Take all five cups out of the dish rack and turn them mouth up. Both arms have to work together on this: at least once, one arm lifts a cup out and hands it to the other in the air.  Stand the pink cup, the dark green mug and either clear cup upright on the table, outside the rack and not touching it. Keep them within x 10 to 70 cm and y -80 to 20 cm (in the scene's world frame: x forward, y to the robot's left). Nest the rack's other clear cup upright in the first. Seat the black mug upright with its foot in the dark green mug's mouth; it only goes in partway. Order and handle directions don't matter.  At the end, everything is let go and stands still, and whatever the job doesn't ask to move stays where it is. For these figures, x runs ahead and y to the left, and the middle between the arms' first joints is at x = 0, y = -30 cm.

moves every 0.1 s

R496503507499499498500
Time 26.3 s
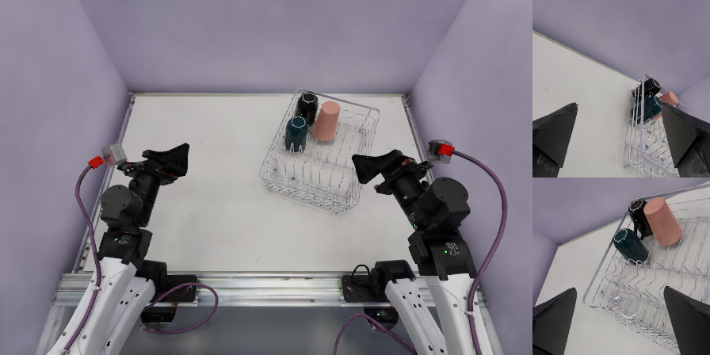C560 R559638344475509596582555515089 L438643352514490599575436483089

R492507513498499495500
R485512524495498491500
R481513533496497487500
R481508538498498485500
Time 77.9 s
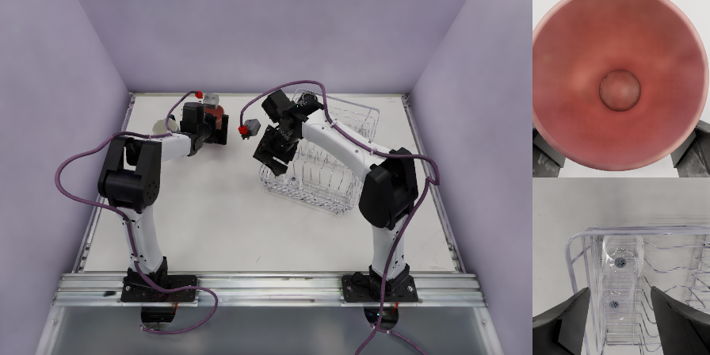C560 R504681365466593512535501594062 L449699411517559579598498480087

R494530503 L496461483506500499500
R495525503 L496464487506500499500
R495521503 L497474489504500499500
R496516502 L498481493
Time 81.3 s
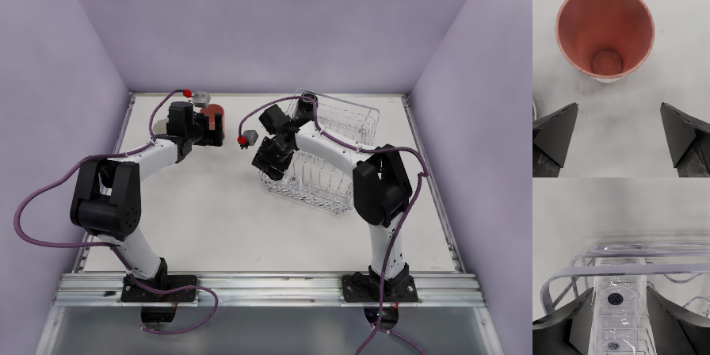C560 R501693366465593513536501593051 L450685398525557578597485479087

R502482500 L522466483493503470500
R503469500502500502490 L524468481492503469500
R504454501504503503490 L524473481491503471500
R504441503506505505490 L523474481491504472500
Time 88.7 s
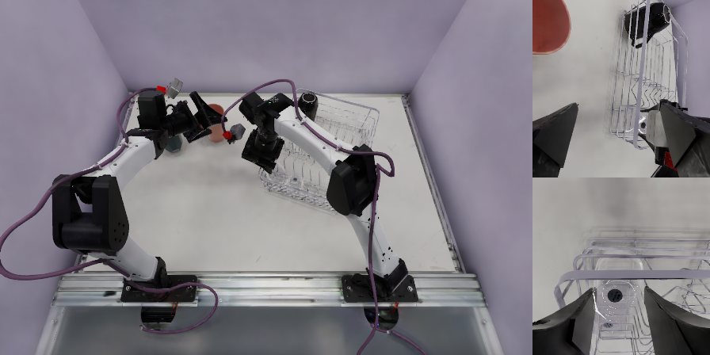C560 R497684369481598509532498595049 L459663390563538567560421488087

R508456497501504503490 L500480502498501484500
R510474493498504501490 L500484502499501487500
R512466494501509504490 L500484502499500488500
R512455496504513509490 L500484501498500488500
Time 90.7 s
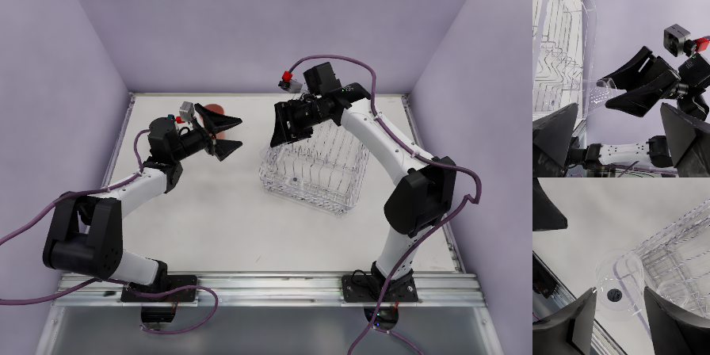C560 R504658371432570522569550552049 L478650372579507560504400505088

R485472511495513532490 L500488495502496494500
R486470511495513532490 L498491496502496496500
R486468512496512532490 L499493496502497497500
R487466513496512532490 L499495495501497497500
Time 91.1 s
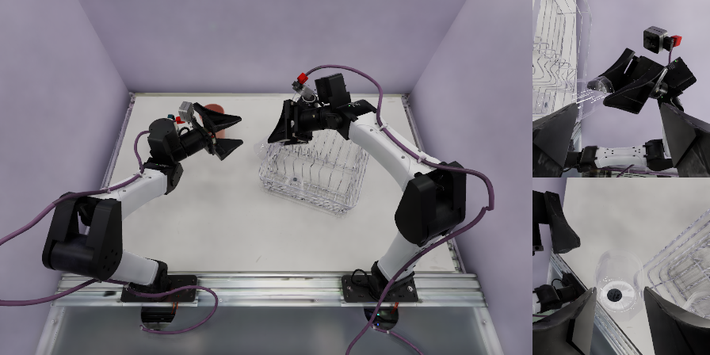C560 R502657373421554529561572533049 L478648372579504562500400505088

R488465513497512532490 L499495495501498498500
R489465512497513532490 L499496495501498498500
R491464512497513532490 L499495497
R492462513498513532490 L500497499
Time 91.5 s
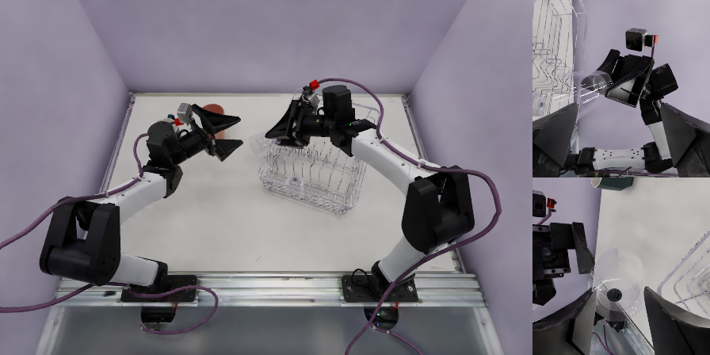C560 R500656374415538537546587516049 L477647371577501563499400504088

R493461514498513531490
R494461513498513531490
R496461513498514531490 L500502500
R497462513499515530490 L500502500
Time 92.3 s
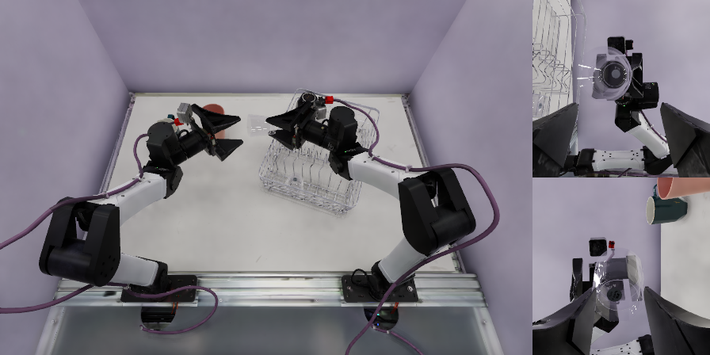C560 R499650379418508556507600496049 L477646371577501564498400504088

R497478503504503510490
R497484502504502506490
R497488501504501505490
R497490500504501503490
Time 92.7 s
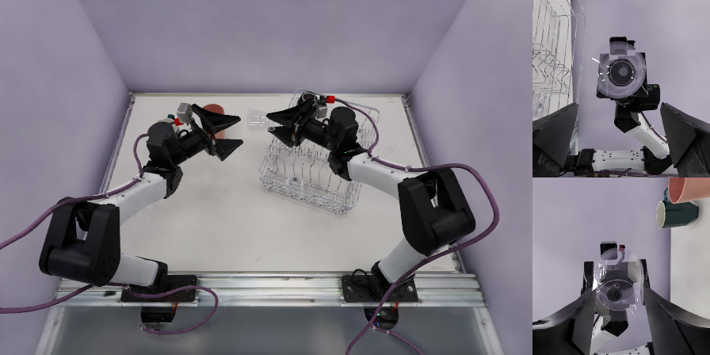C560 R499647380419505558503600496049 L477646371577501564498400504088

R497491499504500503490
R497493499504500502490 L500502501
R499495500503500502490
R500498500
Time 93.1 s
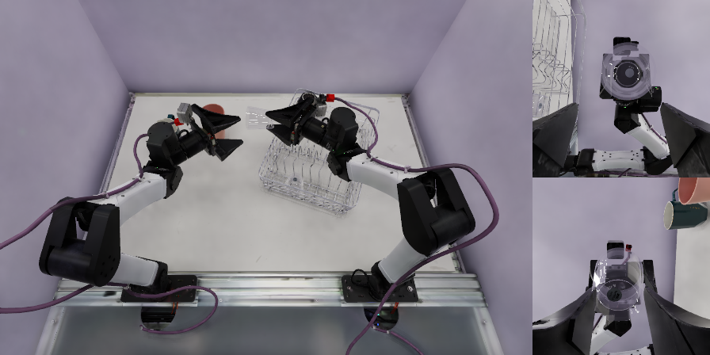C560 R498644380419500558500600499049 L477646371577501564498400504088

hold
R500503501
R500503501
R500503501
R500503501
R500503501
R500503501
R500503501
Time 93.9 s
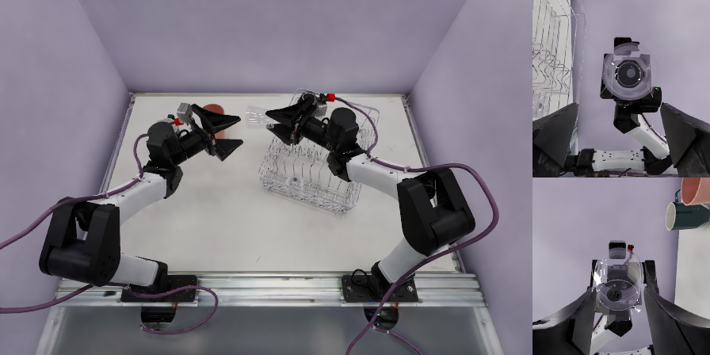C560 R498644380419499558499600500049 L477646371577501564498400504088

R500503501
hold
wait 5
L505498505
L511496510
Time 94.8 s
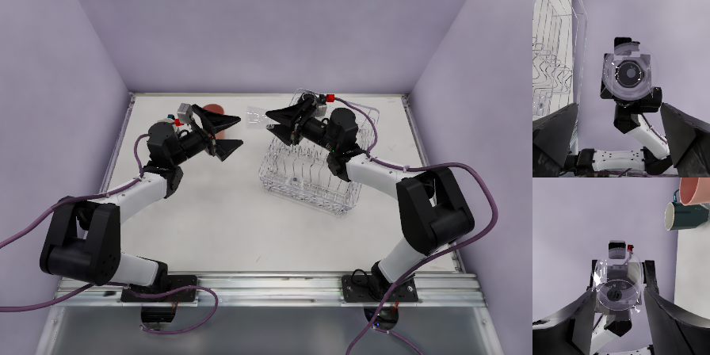C560 R498645380419500558499600500049 L478648371577502563498400505088

L518495515
L521490518
L518486518503499500500
L514486516504499499500
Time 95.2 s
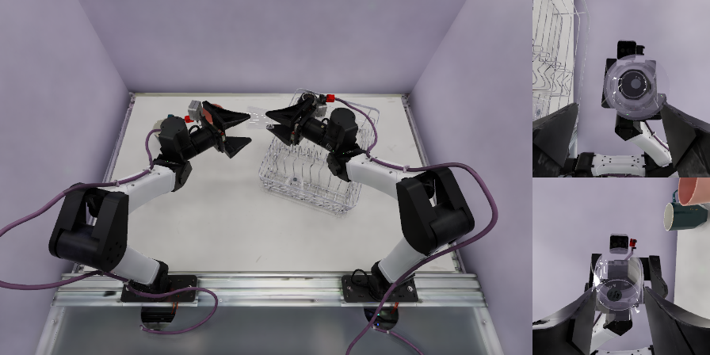C560 R498645380419500559500600499049 L484648375578504562499400507088

L511488514503498499500
L508490510503498499500
R500498499 L508489509503499499500
R500497499 L508488509503499499500
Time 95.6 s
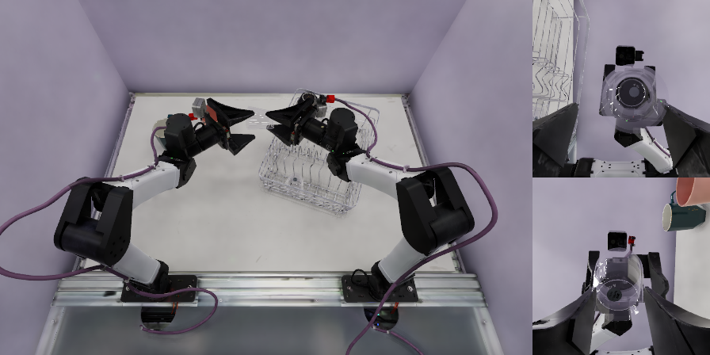C560 R499646380419501559500600498049 L486648377578504563499400507088

R500497499 L508488510503499499500
R500497499 L509489510503499499500
R500497499 L507489508503500499500
R500497499 L505489507503500499500
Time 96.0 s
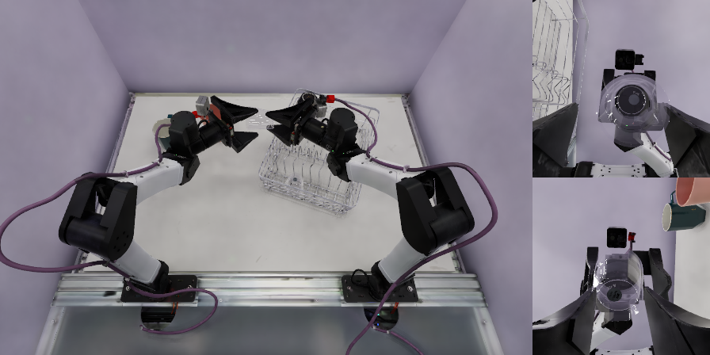C560 R499646380419501559500600498049 L488648379578504563499400507088

R500497499 L503489504503500499500
R500497499 L502488503503500499500
R500497499 L502488503503500499500
R500497499 L502488503503500499500
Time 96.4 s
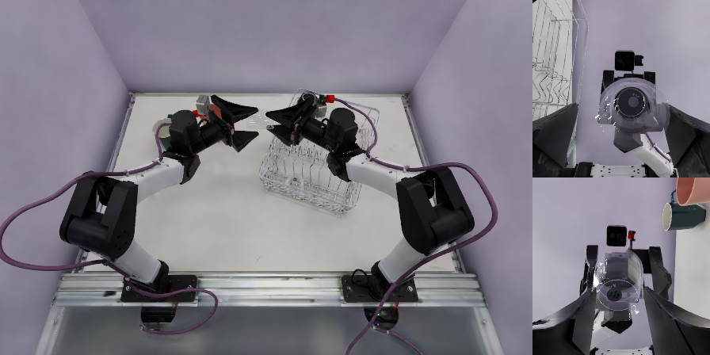C560 R499645380419501559500600499049 L488648380578503563499400506088

R500497500 L502489502503500499500
R500498500 L502493501
L501498500
hold
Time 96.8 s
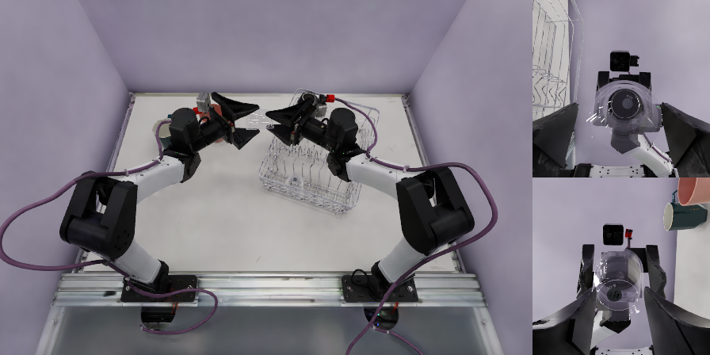C560 R498645380419500559500600499049 L489646380578502563499400505088

hold
L499498501501499500460
L500499500501499500460
L500499500501500500460
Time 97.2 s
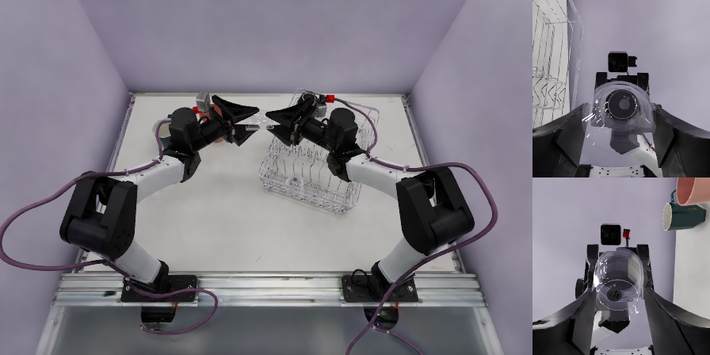C560 R499646380419501559500600499049 L489645381577501563498400504063

R500498500 L500501500500500500460
R500498500 L500501500500500500460
R500498500 L500501500500500500460
R500498500
R500498500
R500498500
R500498500
R500498500
R500498500
R500498500
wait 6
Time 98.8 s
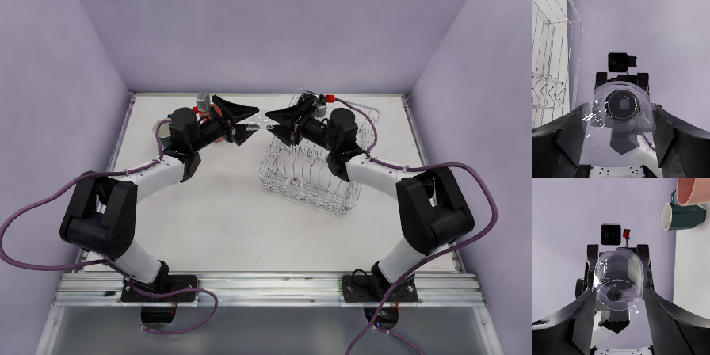C560 R499645380419501559500600499049 L489645381577501563498400504063

R500498500500500500524
R500498500500500500524
R500498500500500500523
hold
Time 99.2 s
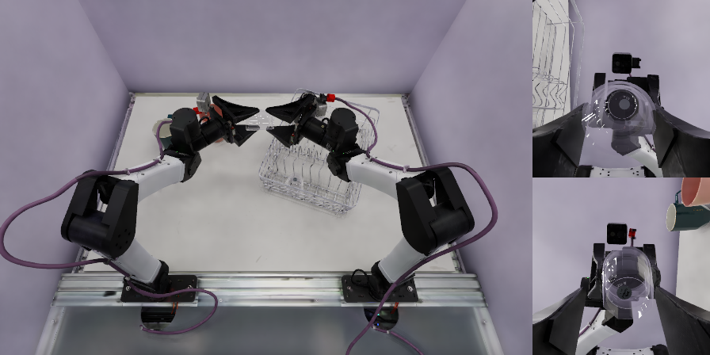C560 R499644380419499559499600500071 L489646381577502564499400504063

R500503500 L500497498
R500503500 L499497498
R500504500 L500497498
R505504496 L494498499
R511504492 L488498499501500501490
R518507486498499493500 L477503499502501506490
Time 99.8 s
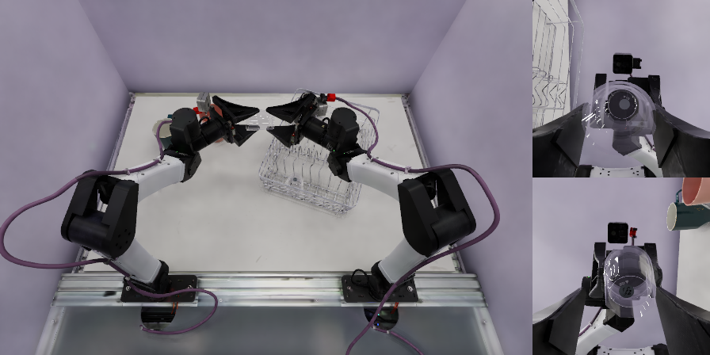C560 R499643379419499559499600500071 L489646381578501563499400504063

R523514479496498489500 L469509498503501510490
R522521480495498481500 L464517496504501517490
R519528483493498476500 L467524491504503522490
R512542485490497471500 L474527485505506526490
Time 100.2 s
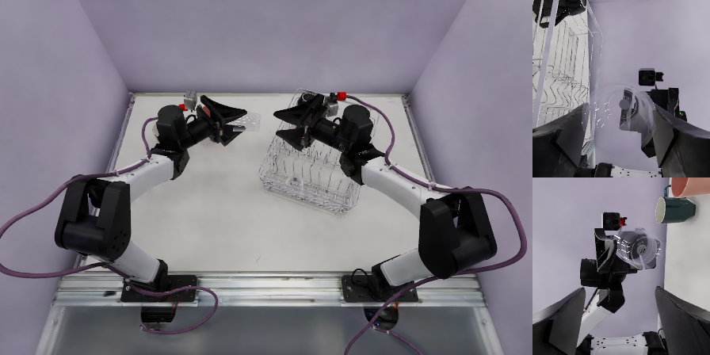C560 R505642373419510558511599499071 L479650382576510565513401500063

R510547488487497468500 L477529482505507528490
R511545489488497467500 L476529483505507529490
R512543487489497466500 L474528485506506529490
R513541485489497466500 L474525486507507529490
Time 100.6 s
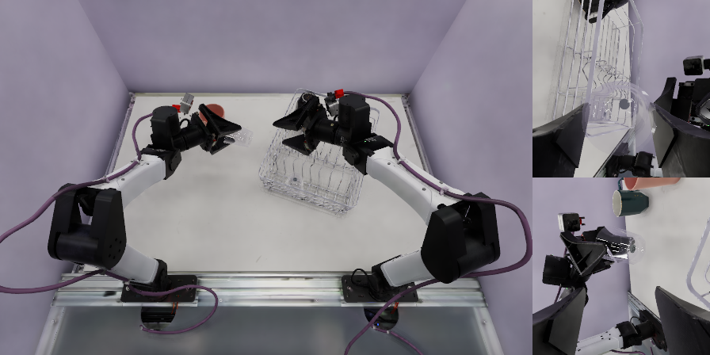C560 R507649372424535554537593492071 L473661378574528562538408496063

R513542484489497466500 L473521487508507528490
R512543482488496466500 L473519488508506528490
R513546482487496465500 L472518489509505529490
R514551484486497464500 L471518490509505529490
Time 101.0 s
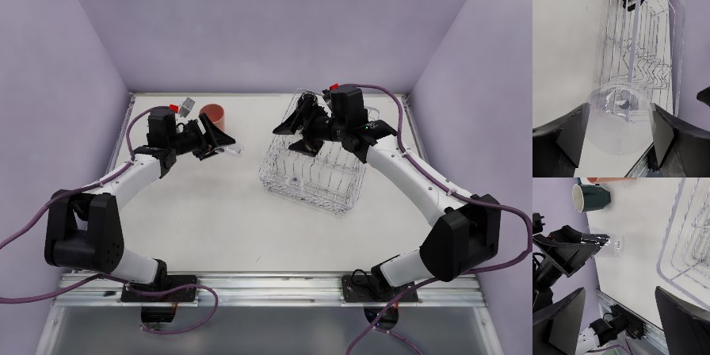C560 R509652369435556551560579490071 L466669375568543559560421488063

R516553483486497463500 L469518492509504529490
R517551482486497463500 L468518493509504529490
R519547482487497464500 L467519493509503529490
R520544483487497464500 L467520492508503529490
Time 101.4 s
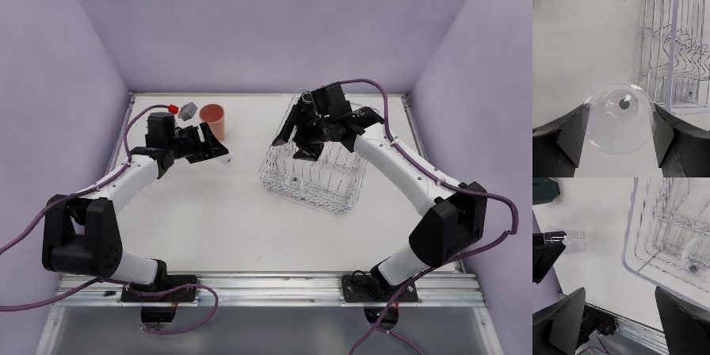C560 R510660365452576544580558486071 L459676373558555560578441479063

R521544483487497464500 L467522490507503529490
R521543482487497464500 L467526488506503530490
R522542481487497463500 L467530486505503530490
R523539481487498464500 L467530486505503530490
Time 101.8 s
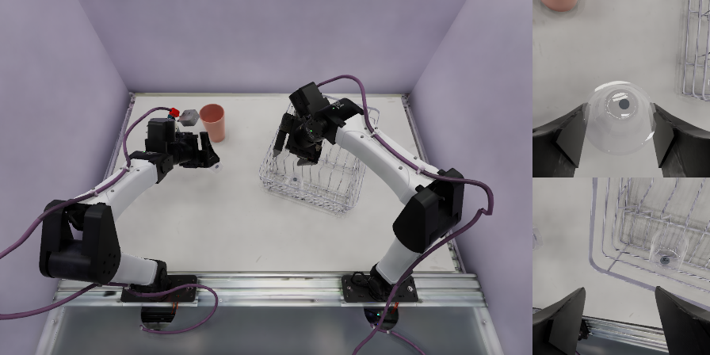C560 R512666362474589537593533485071 L451683371543564563590465474063

R524536482488498464500 L468528487505503530490
R524532484489498469500 L471527488506504528490
R523527485491498474500 L475524491506504524490
R521521488492499481500 L480516495506503518490
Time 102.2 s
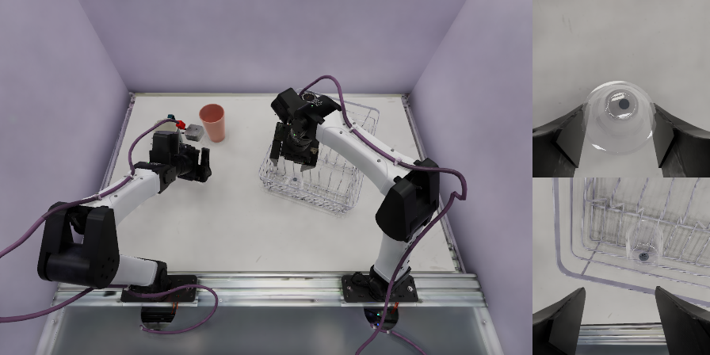C560 R514672360493595531598512485071 L443694367529572563595489470063

R518516490494499485500 L487511500506502512490
R514514493495499489500 L492508503506501508490
R511514494495499490500 L495509503504501505490
R510514494495499491500 L496510502503501504490
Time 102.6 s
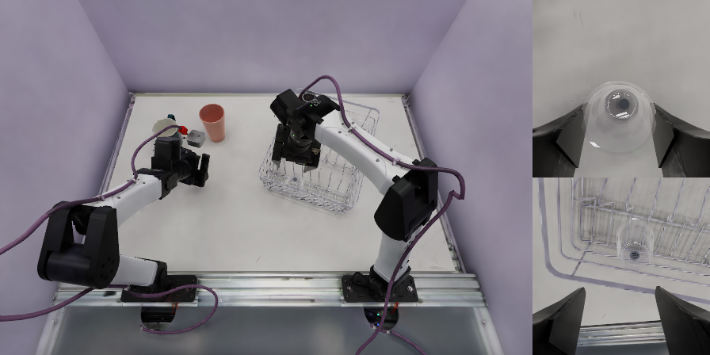C560 R516672359497595530598508484071 L441696367524571566595498468063

R509514494495499491500 L498510501502501503490
R508513494496499493500 L498511500
R506508495497499495500 L499512499
R504503497 L499512499
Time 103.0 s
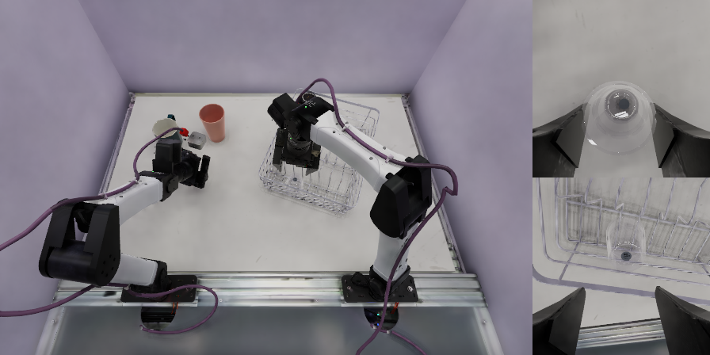C560 R517675358503596527599501485071 L440698367523571567595500468063

R503501498 L500513499
L500512498
L500509498
L500506499
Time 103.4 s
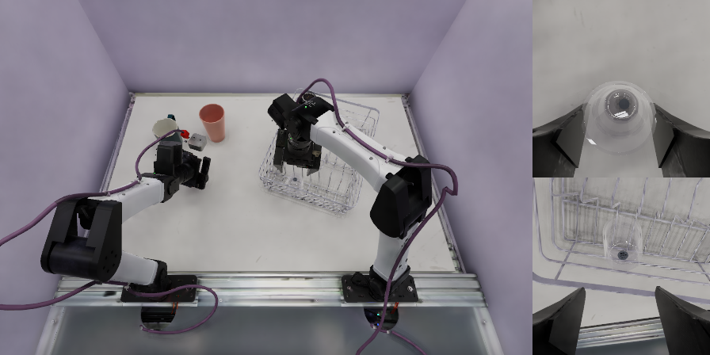C560 R518675358504596527599500485071 L440700367523570567595501468063

L500505498
L500505497
L500505497
L499505497
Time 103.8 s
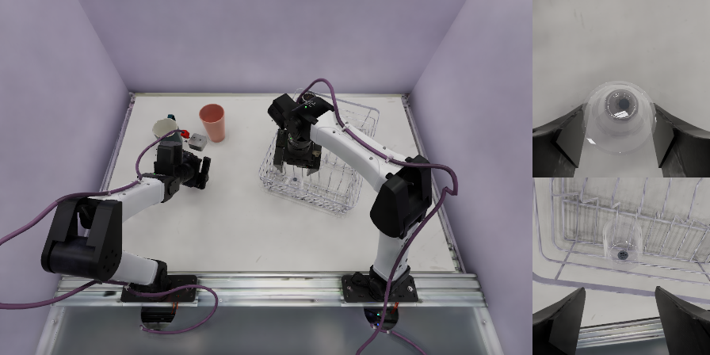C560 R518675358504596527599500485071 L441700368523570568595501467063

L499504497
L499504497
L499504496
L499504496
L499504497
L500504497
L500504497
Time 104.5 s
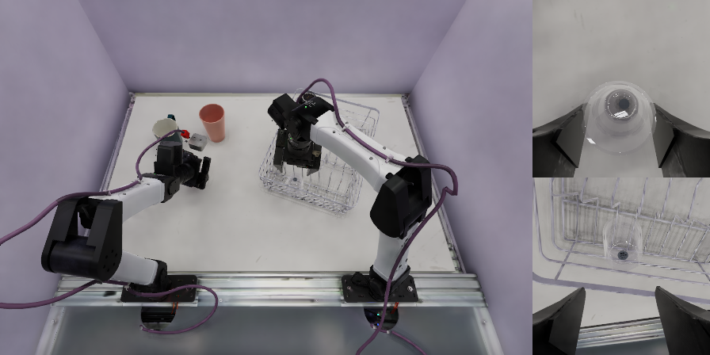C560 R518675358504596527599500485071 L441700368523570568594501467063

R500507500 L499504496498500500526
R501513501 L499503496498500500526
R502525503499500500500 L497497490498500500526
R501531507 L496486487
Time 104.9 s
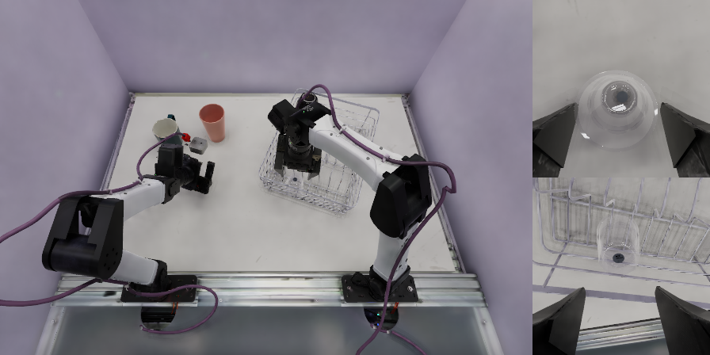C560 R519680356506597524599497485071 L440704365522573564594500467087

R499524509 L496480492
R497521510 L496470490504500499500
R496517511502500503500 L496467491505500499500
R497518510 L495469488504500499500
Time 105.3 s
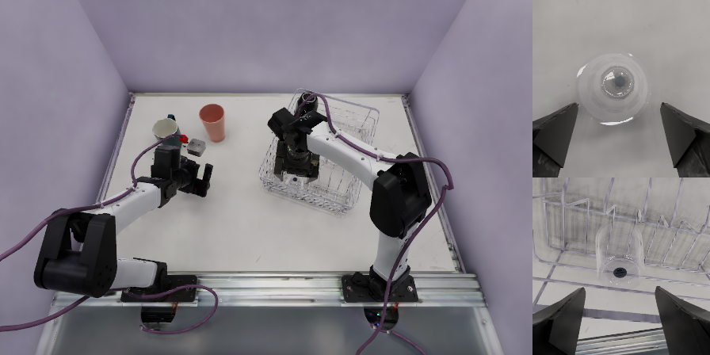C560 R519687357506597525599498486071 L439699361522573564594501467087

R498518508 L495472488504500499500
R499515508 L495477489503500499500
R500511508 L496483492
R500509507 L497484494
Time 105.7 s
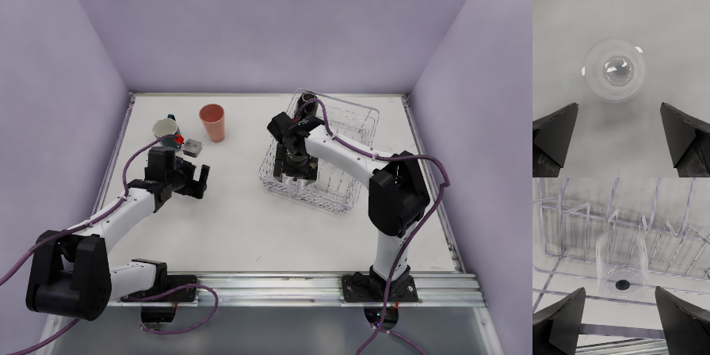C560 R519690357505597525599498486071 L438695357522573565594501467087

R500508507 L498484496502500498500
R500509506 L498482496503500498500
R501509506 L498480496504500498500
R501510505 L498479497505500498500
